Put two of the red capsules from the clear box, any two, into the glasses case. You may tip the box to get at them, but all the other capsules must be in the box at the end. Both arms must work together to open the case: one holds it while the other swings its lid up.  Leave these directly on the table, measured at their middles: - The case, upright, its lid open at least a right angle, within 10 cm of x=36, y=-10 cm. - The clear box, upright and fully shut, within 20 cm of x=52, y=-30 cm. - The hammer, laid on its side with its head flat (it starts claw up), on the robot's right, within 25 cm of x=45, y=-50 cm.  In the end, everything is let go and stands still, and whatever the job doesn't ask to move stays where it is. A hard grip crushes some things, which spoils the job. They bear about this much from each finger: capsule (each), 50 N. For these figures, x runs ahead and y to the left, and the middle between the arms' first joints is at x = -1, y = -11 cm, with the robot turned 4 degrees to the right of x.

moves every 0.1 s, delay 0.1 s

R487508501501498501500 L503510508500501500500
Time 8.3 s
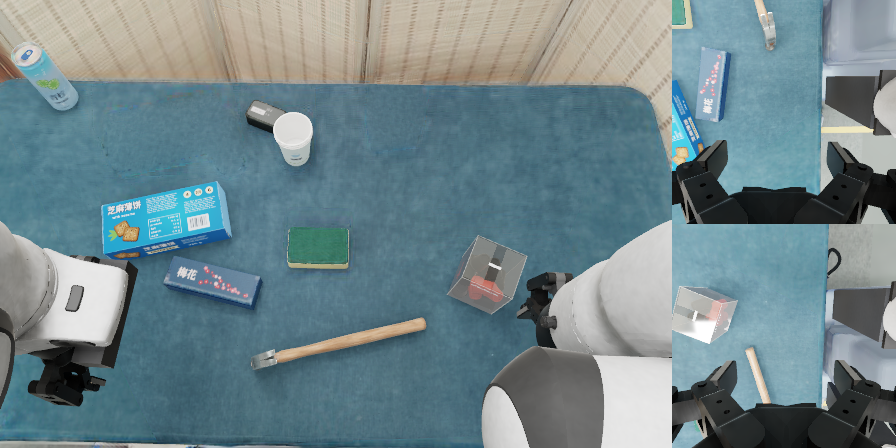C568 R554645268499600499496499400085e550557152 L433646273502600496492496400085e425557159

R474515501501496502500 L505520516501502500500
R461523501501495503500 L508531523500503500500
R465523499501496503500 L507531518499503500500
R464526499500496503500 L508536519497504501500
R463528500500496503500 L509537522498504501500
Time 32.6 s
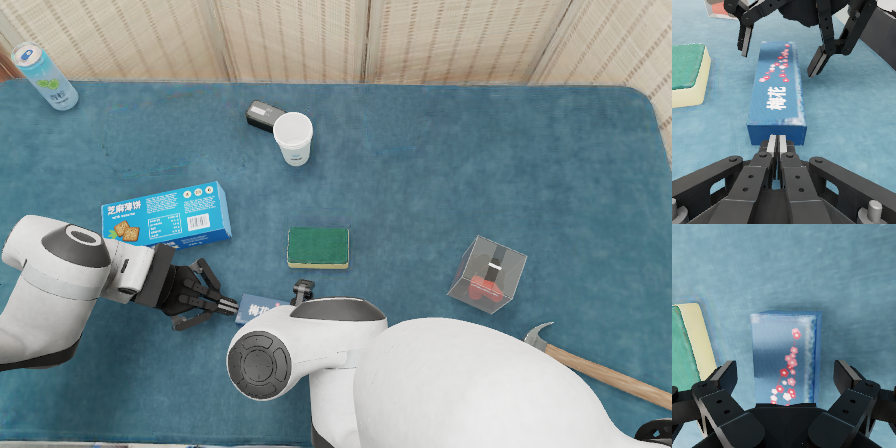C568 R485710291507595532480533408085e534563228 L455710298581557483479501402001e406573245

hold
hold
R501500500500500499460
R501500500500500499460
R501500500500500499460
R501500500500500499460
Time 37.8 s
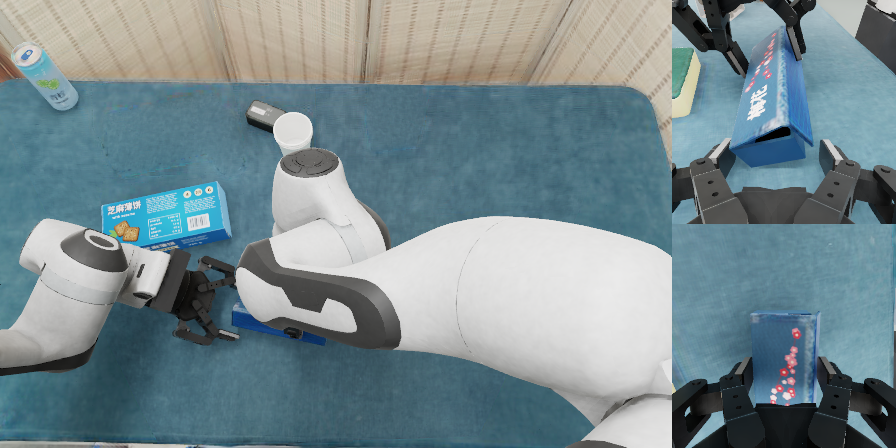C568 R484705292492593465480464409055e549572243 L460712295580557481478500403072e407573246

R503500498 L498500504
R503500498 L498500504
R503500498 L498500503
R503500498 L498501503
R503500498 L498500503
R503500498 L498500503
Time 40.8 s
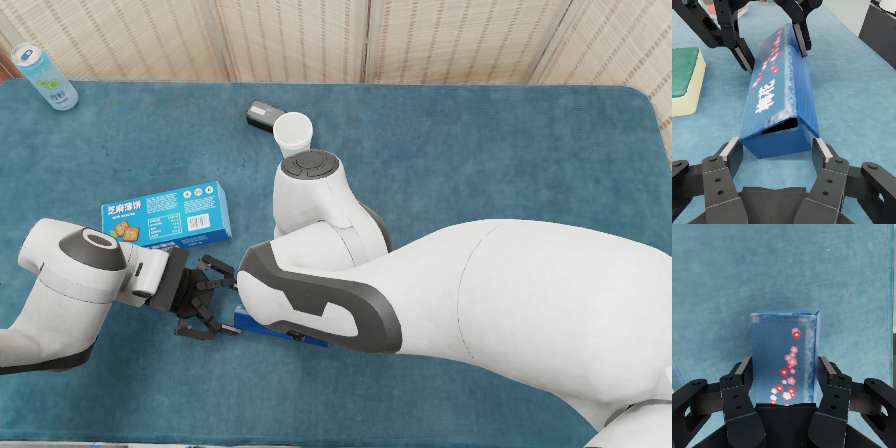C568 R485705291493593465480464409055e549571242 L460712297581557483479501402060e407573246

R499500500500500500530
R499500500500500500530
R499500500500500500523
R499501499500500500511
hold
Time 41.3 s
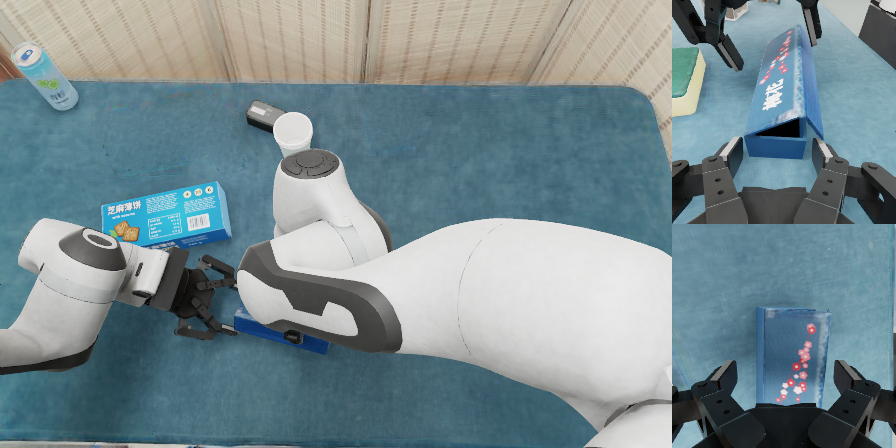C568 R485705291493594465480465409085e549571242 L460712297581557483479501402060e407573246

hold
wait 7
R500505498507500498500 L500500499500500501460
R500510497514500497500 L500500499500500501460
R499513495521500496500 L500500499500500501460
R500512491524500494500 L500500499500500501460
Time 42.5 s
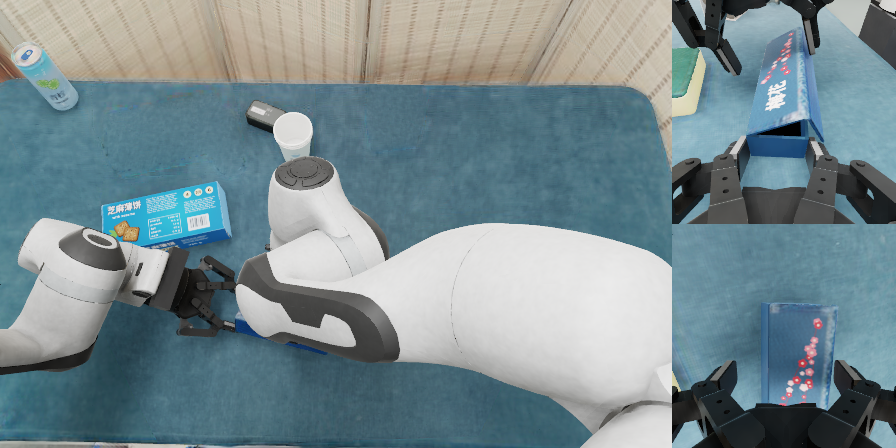C568 R484708292494596472480472406085e548571241 L460712297581557483479501402048e407573246

R503509490525499493500 L500500499500500500460
R504506492525500494500 L500500499500500500460
R506503498522500495500
R507500502518500497500
R507493507511500498500
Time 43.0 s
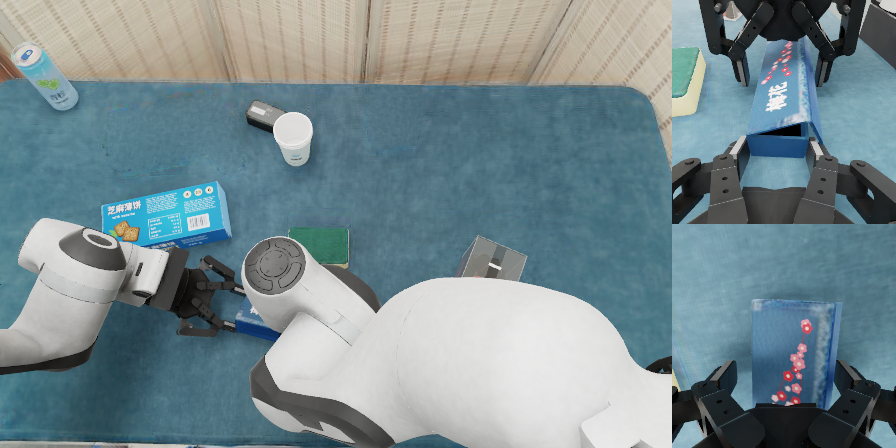C568 R483714290502600502479502402085e540567236 L460712297581557483479501402048e407573246

R507488511506500500500
R506479511503500501500
R505473509
R506466511 L500500498
R507459514 L500500497
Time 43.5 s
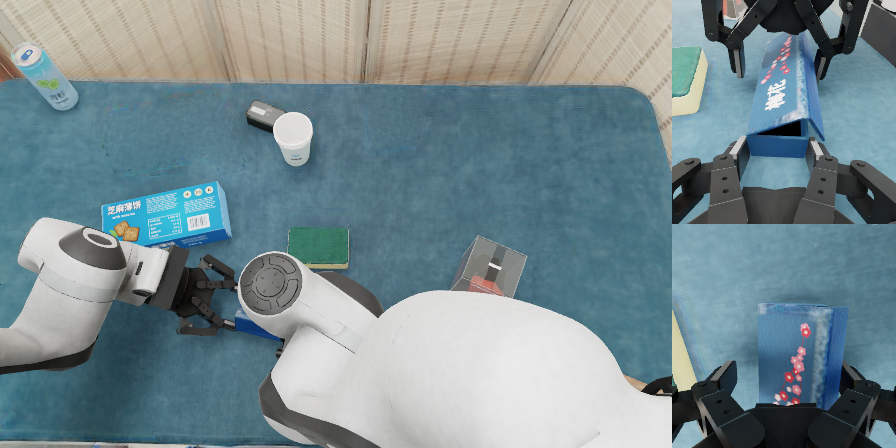C568 R484711292503600508479508403085e538565232 L460712297580557483479501402048e407573246

R510456524 L500500496
R512457532 L500500496
R511468529 L500500496
R511479530 L500500496
R508489525 L500500496
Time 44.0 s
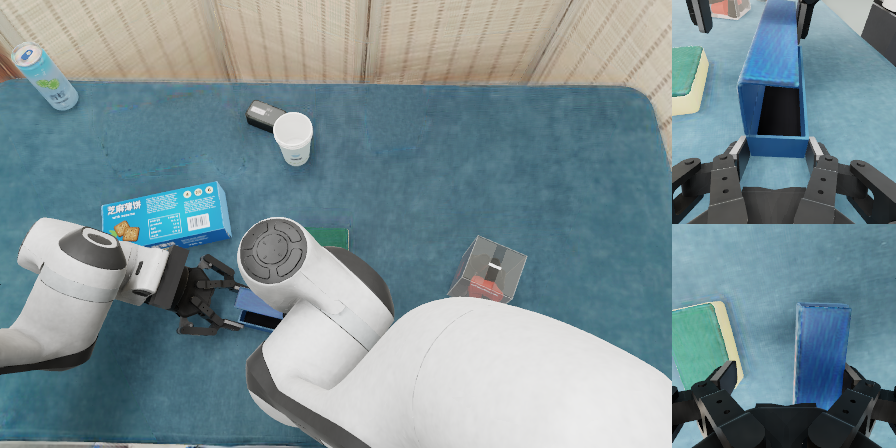C568 R486698300503599511479511403085e541561226 L460712297581557483479501402048e407573246

R505494521 L500500496
R502497516497500502500 L500500497
R500500515497500502500 L499500498
R499503514497499502500
R499505513497499502500
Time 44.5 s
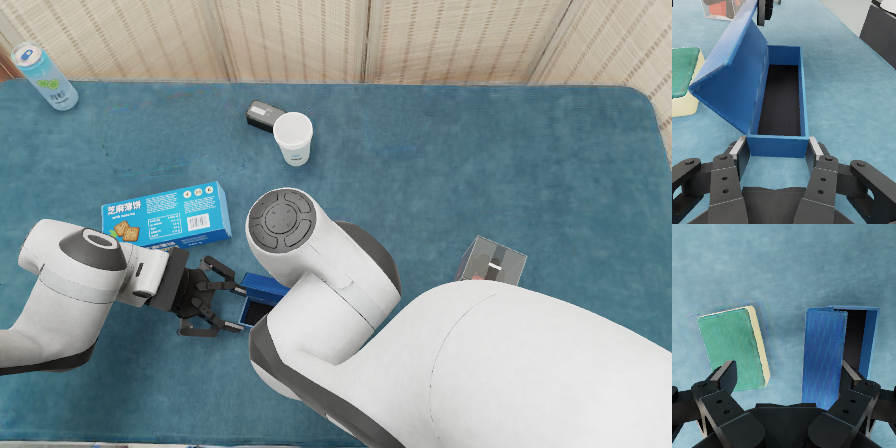C568 R489695307504599512479512403085e542561227 L460712297581557483479501402048e407573246

R499505513497499502500
R500505513497499502500
R501504514497499502500
R501504514497499502500
R500504511497499502500
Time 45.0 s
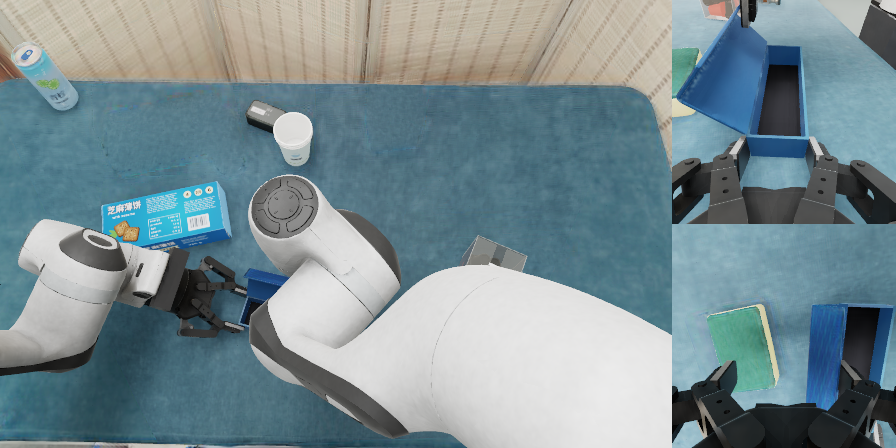C568 R489695310504599511479512403085e542562229 L460712296581556483479501402048e407573246

R499504508497499502500
R498504505497499502500
R498503504498499502500
R499503503498499502500
R499503503
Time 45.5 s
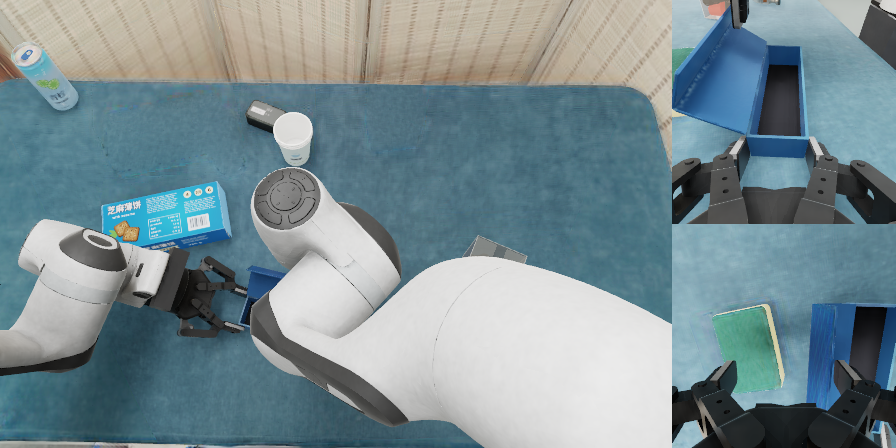C568 R490696312504599511479512403085e543563231 L460712296581556483479501402048e407573246

R499502503
R498502502
R498501501
R498500499
R498499498
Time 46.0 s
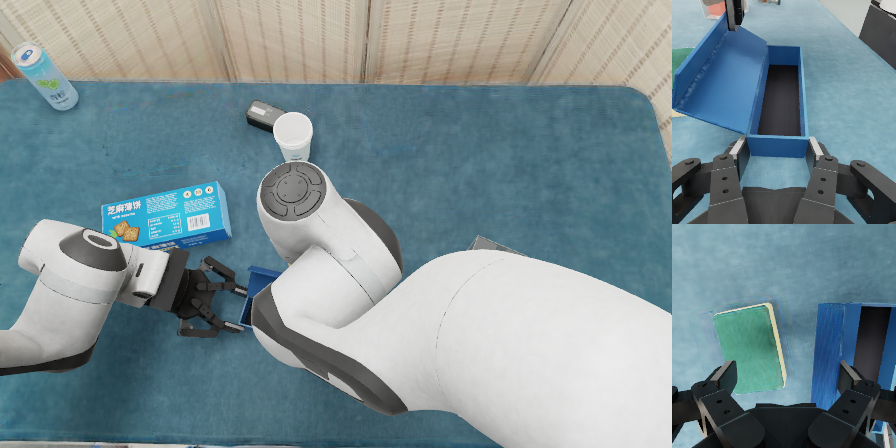C568 R490696313502600509479510403085e543564232 L460712296581556483479501402048e407573246

R499499498
hold
hold
hold
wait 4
R500484496 L499500501500500501522
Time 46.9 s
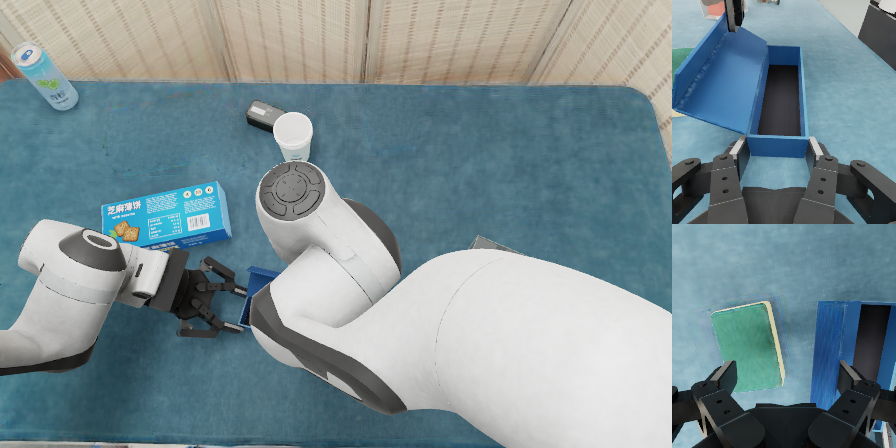C568 R489696313502600509479509403085e543564232 L460712296581556483479501402048e407573246

R500470493 L499500501500500501522
R500462491 L499500501500500501522
R515459493502499501500 L492497503500499501516
R530462494503499503500 L487493507
R541468494503499504500 L484490508
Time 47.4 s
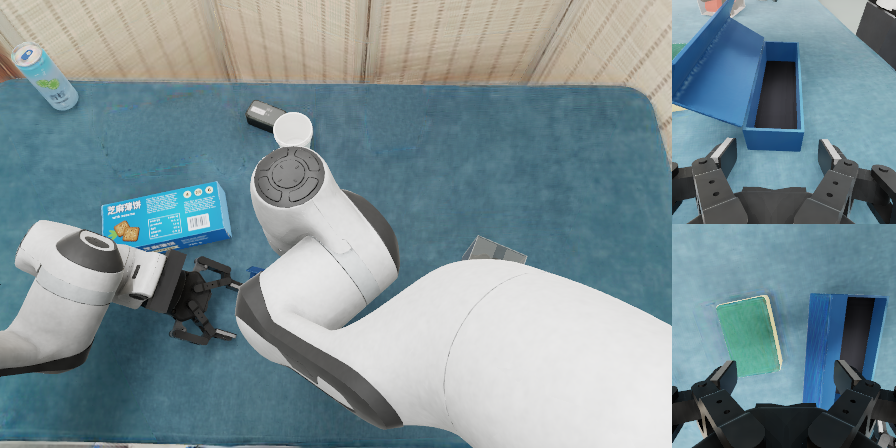C568 R488688312499600508479508403085e544561226 L458712295580557482478500402070e407573246

R551476494503499505500 L482479510501500501500
R553482494504499506500 L483468511502500503500
R552485495505499507500 L484460513503500505500
R539490495505499505500 L490465511503500504500
R538490496505499504500 L494460507503500506515
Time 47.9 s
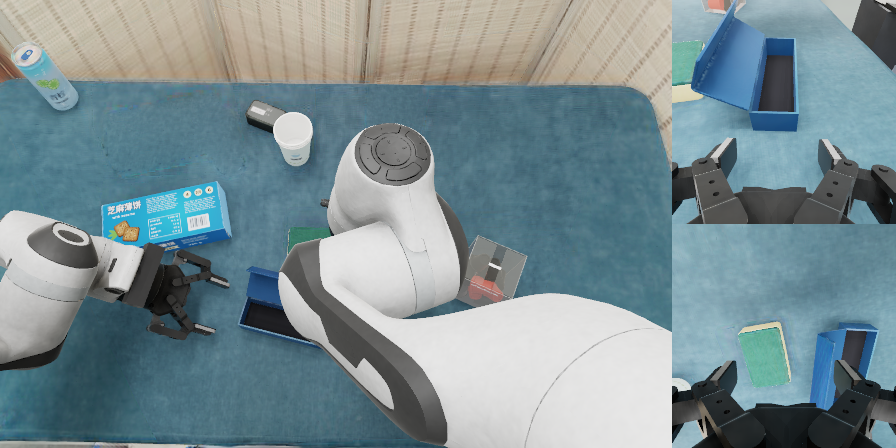C568 R505679313489599508480505402085e547555216 L450707298578561483477502403070e407569241

R538489496505499505500 L496456502504500508515
R543488497505499506500 L496451500505501511514
R538489498505500504500 L499458499504501509500
R543490497505500504500 L508457499505501510500
R544491496504500505500 L517457499505501512500
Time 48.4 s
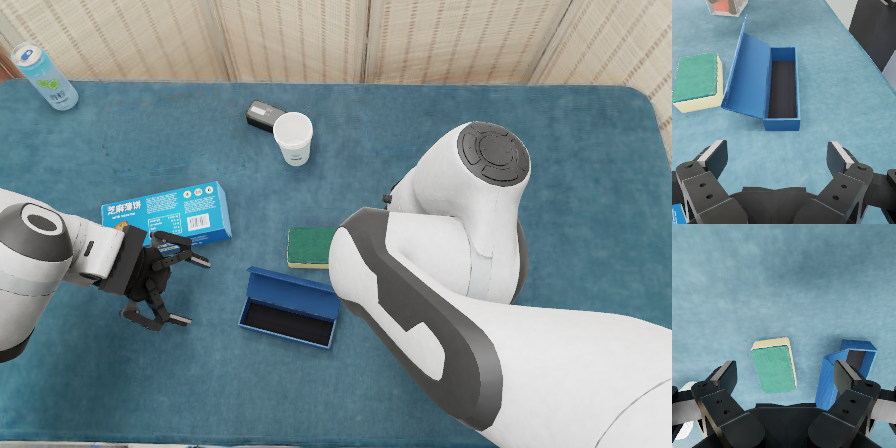C568 R517676314479597510481506402085e549553211 L445693300571569486475506403085e414560230

R549491495504499507500 L522456499506501513500
R541493494503499505500 L520465500505501511500
R542493494503499505500 L529475499506500511500
R542494493503499506500 L538484499505500510500
R546494493503499508500 L547490499505500510500
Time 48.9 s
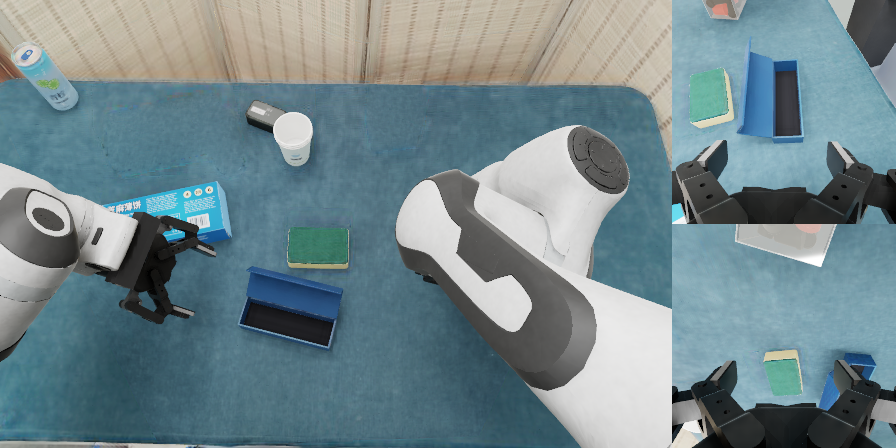C568 R532674315468594513482507402085e551553208 L451681300561579489472509404085e424553217

R538494493502500506500 L541493500504499507500
R540495494502500506500 L543493501504499506500
R540495496503499508500 L545493502505498506500
R544494497503499510500 L550492503505498506500
R538495499502499508500 L543492502504498504500
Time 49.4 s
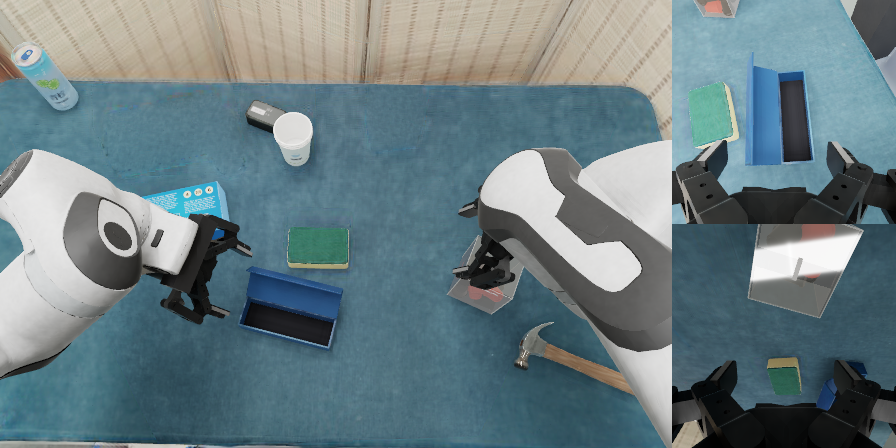C568 R546674313458589514483508402085e555552208 L465680300552585491468510406085e430552212

R540497501502500508500 L545492501504498504500
R540500503502499509500 L545492501505498505500
R544503503502499511500 L550492502505498506500
R537505504502499509500 L542492501504498505500
R541506505502500509500 L544491501504499505500
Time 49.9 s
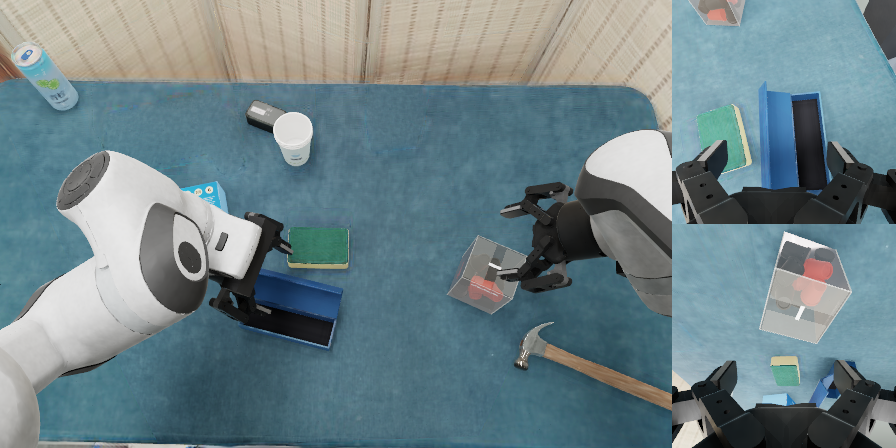C568 R561671312447583516484508402085e560553209 L480679300545589495467512406085e433552211

R542506505502499510500 L546491503504499505500
R546505504502499511500 L552490504505499506500
R538505504501499509500 L546490505504499504500
R540509504501499510500 L549492505503499503500
R541512504501499511500 L551494506503499503500
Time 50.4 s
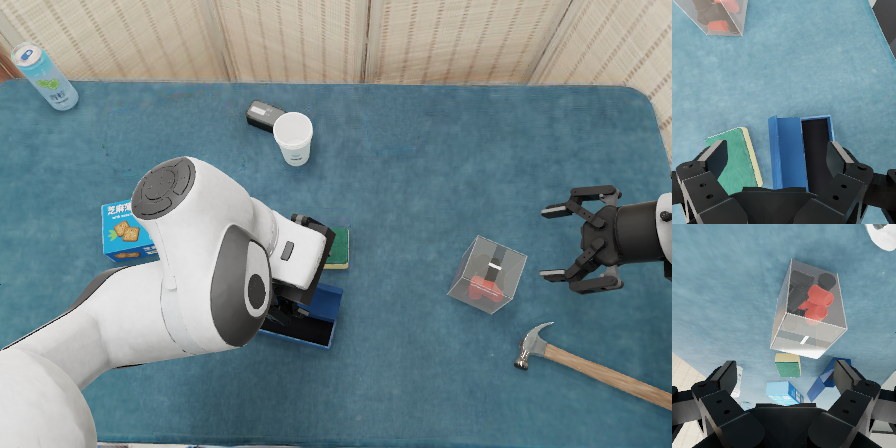C568 R575671312437576517485509402085e569556214 L493677300537593500465513407085e436552210

R545515504502499512500 L557495508503499504500
R538514504501499510500 L551497507
R536523504501499510500 L555498507502499501500
R533530503501499511500e536531529 L557499507502499501500
R534537502502498512500e539537531 L562499507502499502500
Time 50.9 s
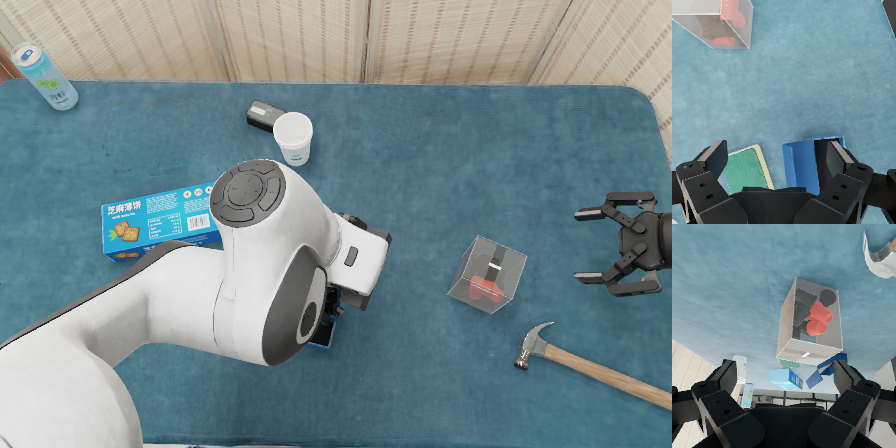C568 R588674312426566517485509402085e580563221 L506675300528596504463515408085e438553212

R528533502501499509500 L555499506
R526538502500499509500 L557499506501499500500
R523541503500498510500 L556500507501499501500
R524544502501498511500 L560499507502499503500
R522537502501499508500 L553500505
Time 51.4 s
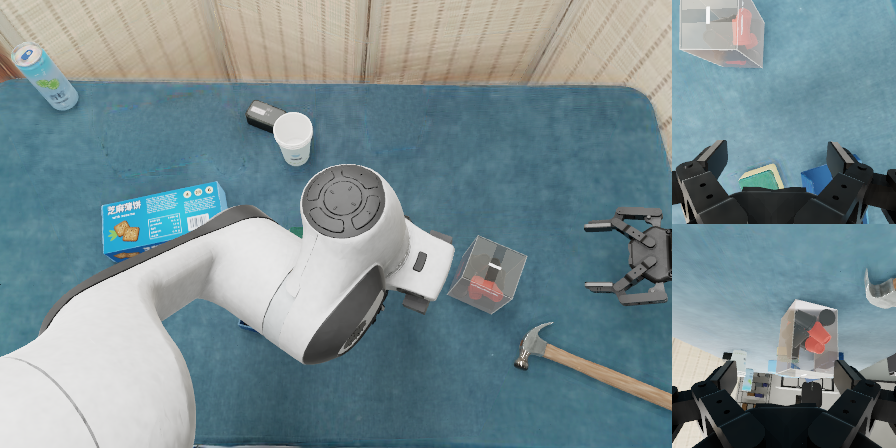C568 R596685312418554517486510401085e592574228 L520674301521597509460517410085e441555219

R518527501500500505500 L555500504500499502500
R512515501 L555500504500499503500
R507506502 L559499504501499504500
R505502501 L552499503
R504502500 L554501503500499502500
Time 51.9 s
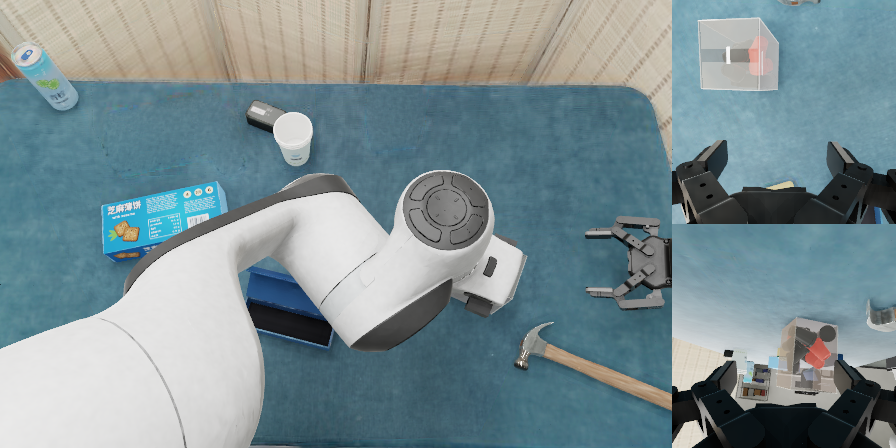C568 R600693312414548517486510402085e599582232 L535673302515598513458518411085e446559226

R503503499 L555503505500499503500
R502504498 L557504506501499504500
R501504498 L553504504500498503500
R500503499 L547511506
R500502499 L539515508
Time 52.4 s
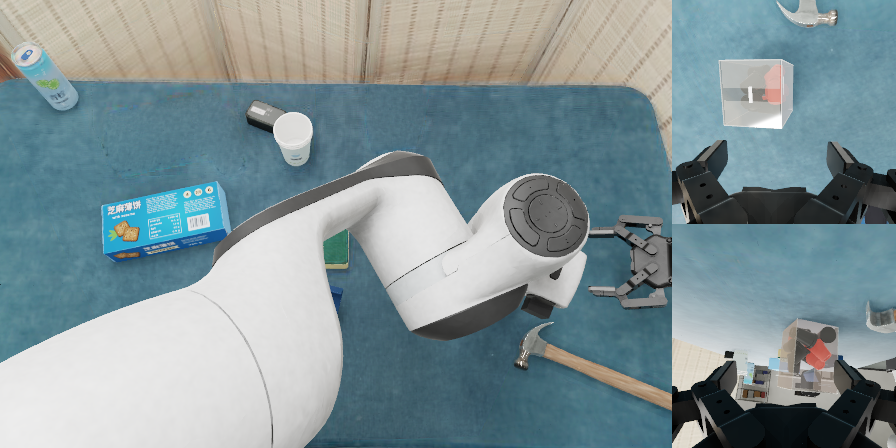C568 R601693312415549517486510401085e598582233 L549673303509598516456518412085e454565232

L533518510499498500500
L529517509
L527515507
L526511504
L525509503
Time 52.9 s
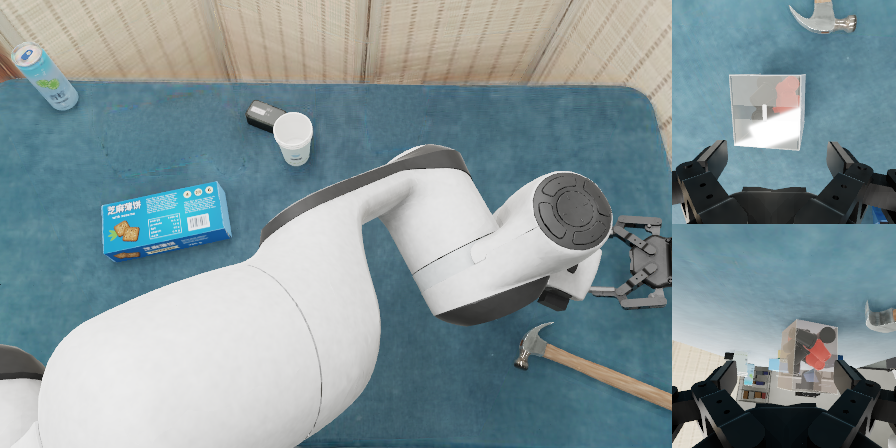C568 R601693312415549517486509401085e598582233 L555678307507598516455518412085e459570237

L524507502
L524507501
L524508501
L522506500
L520505499
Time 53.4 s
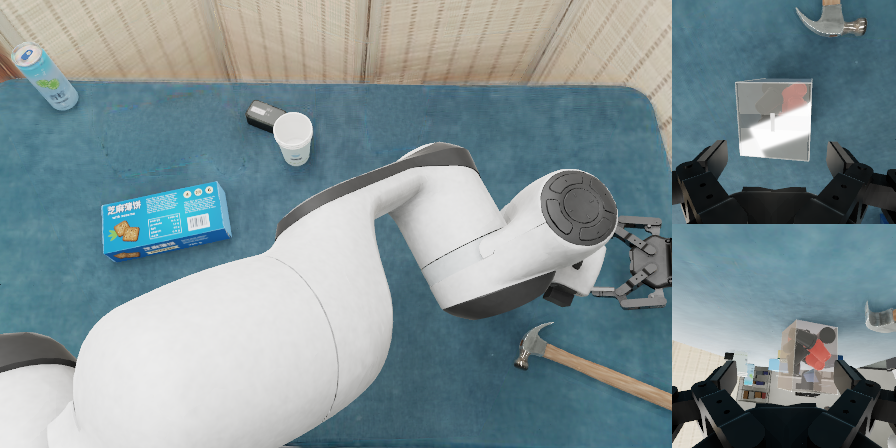C568 R601693312415549517486509401085e598582233 L558680309507598516455518412085e461573239

L518503498
L516502498
L516502497
L514502497
L510502498
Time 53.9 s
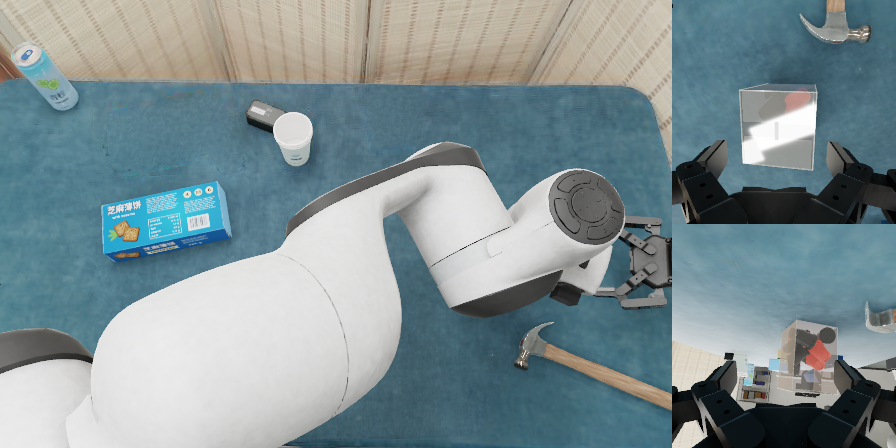C568 R601693312415549517486509401085e598583233 L560681308508598516457518412085e462575240

L505502500
hold
L498499502
L498498501
L498498499
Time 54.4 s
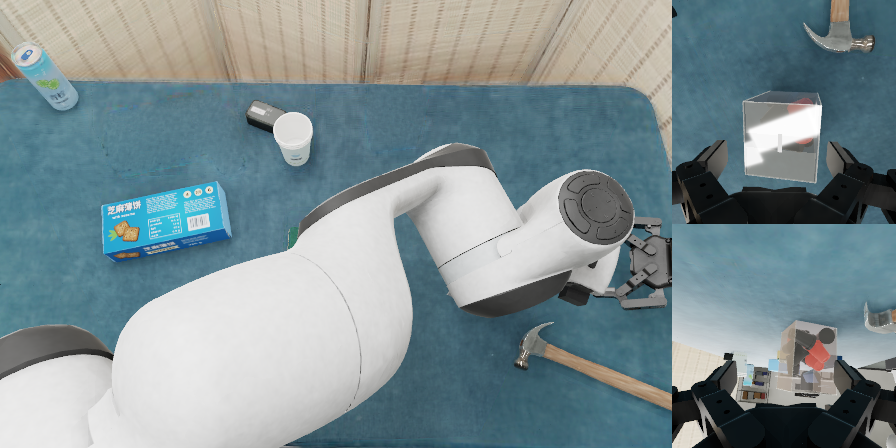C568 R601693312415549516486509401085e598583233 L563682309508598515458517411085e464576241

L499498499
L499499498
L499499498
L499499498
L499499498
L499499498
L499499498
L499499498
L498499499
L498499499
L498499499
L498499499
L498499499
L498499499
L497506500
L497514500
L497521500
L498526502
L501522504
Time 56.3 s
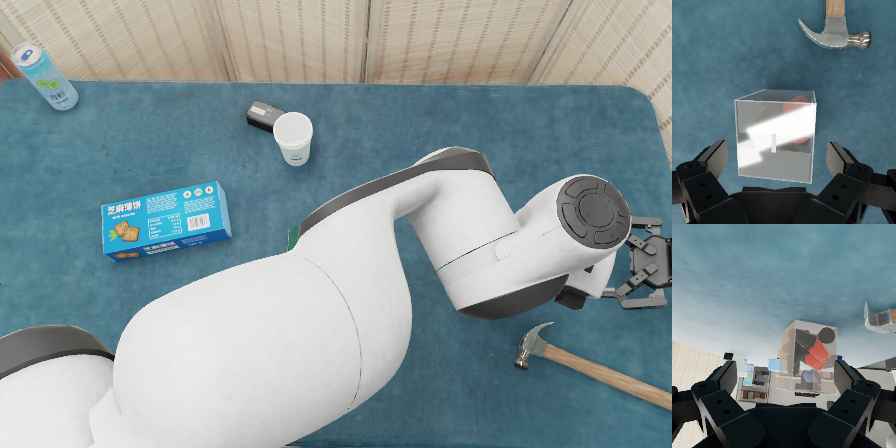C568 R601693312415549517486509401085e598583233 L561684307507599515457516411085e464576241

L505518505
L509513510
L512511514
L515510519
L518510523
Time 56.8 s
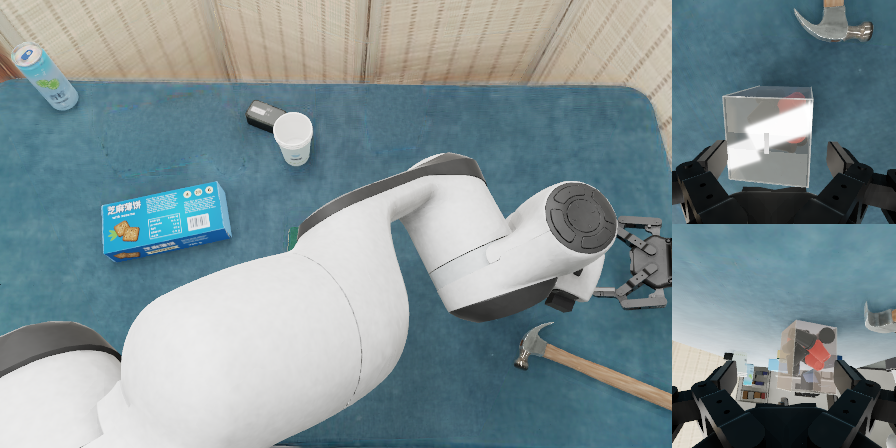C568 R601693312415549517486509401085e598583233 L560687308506599515457516411085e464577241

L517510520
L515510516
L513515511
L511518509
L511520508
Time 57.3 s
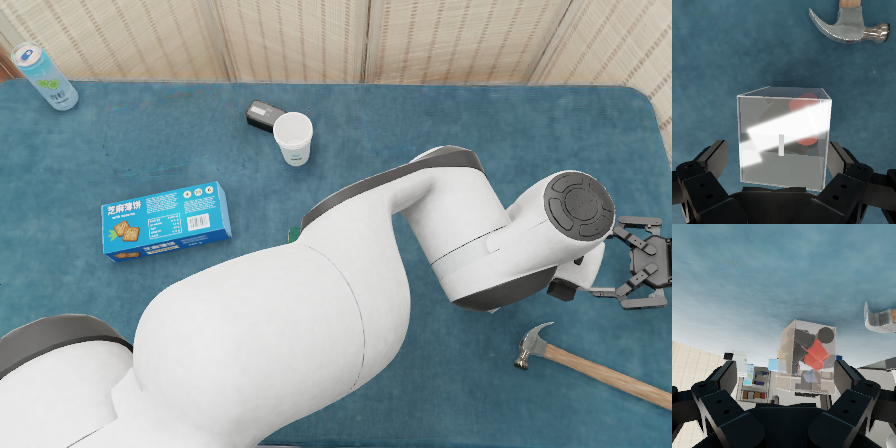C568 R601693312415549517486509401085e598583233 L562688311507599515458516411085e465580243

L512520508
L513518509
L512515507497500501500
L511513505493500503500
L510513503488500505500
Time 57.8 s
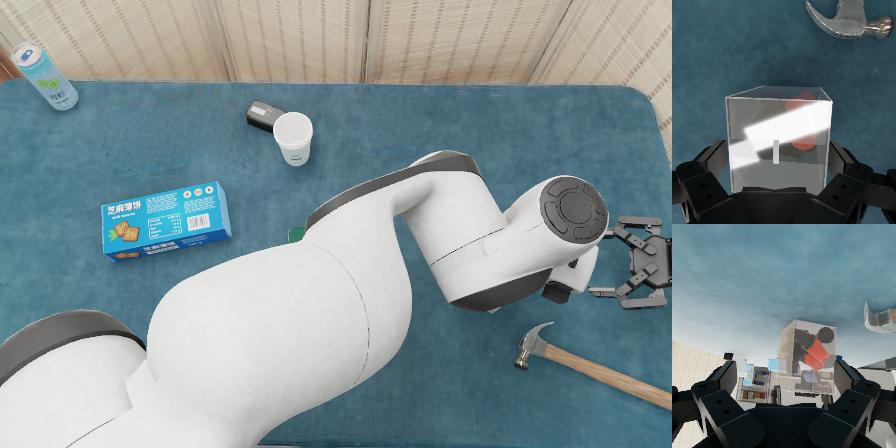C568 R601693312415549517486509401085e598583233 L561692311505599513457514411085e466582245

L511512500485500505500
L514512499487500502500
L516511500491500499500
L516511500494499497500
L515509499495499497500
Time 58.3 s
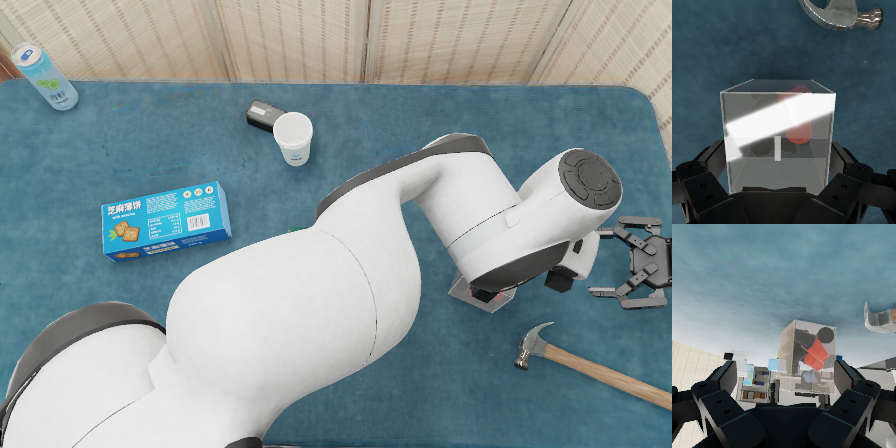C568 R601693312415549517486509401085e598583233 L560693311498600504456503410085e468587247

L513508498495499497500
L513507498495499497500
L512506500496500498500
L509505501
L506502502
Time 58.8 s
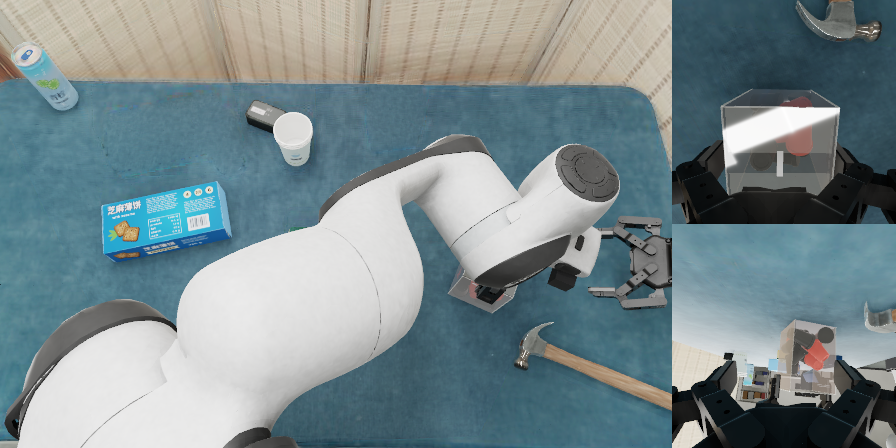C568 R601693312415549517486509401085e598583233 L562695311500600500457500410085e469589248

L503500502
L500498502
L498497501
L497498500
L497499500
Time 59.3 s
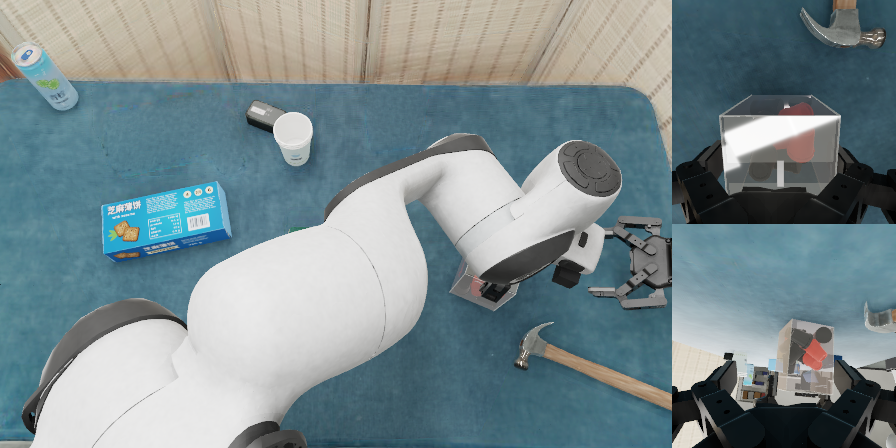C568 R601693312415549517486509401085e598583233 L564696311500600499457499410085e470591249

L497499500
L497499500
L497499499
L497499499
L498499499
L498499499
L498499499
L498499499
L498498499
L498498498
L498499498
L498499498
L499500499
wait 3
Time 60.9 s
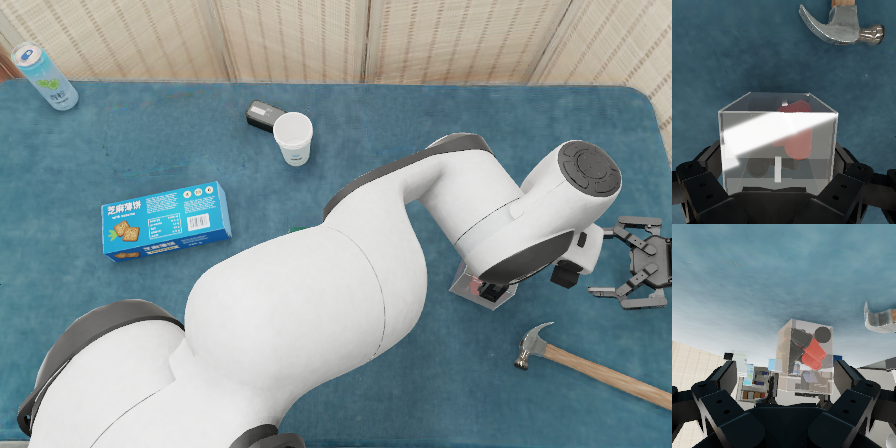C568 R601693312415549517486509401085e598583233 L563695311500600499457499410085e470590249

L500500500500500500460
L501500500500500500460
L501500500500500500460
L501500500500500500460
L501500500500500500460
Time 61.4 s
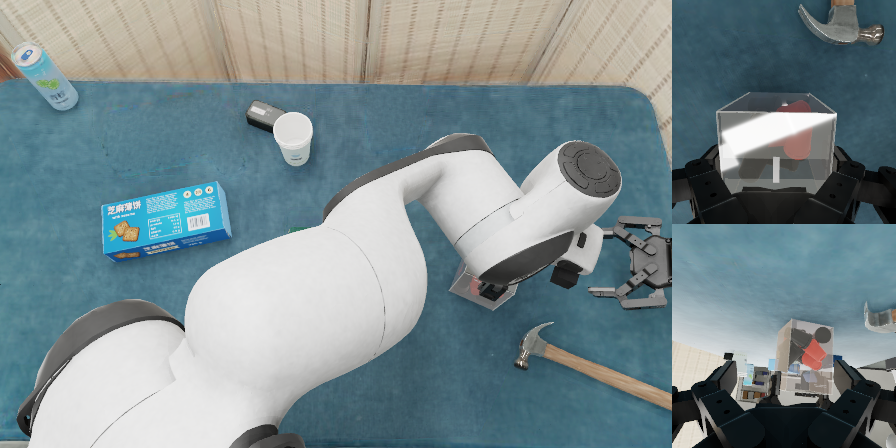C568 R601693312415549517486509401085e598583233 L563695311500600499457499410076e470590249

L501500500500500500460
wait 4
L496487501500499500490
L491473501500497500490
L480472503500490500490
L469476503501483500490
R485503500 L460485503501477500490
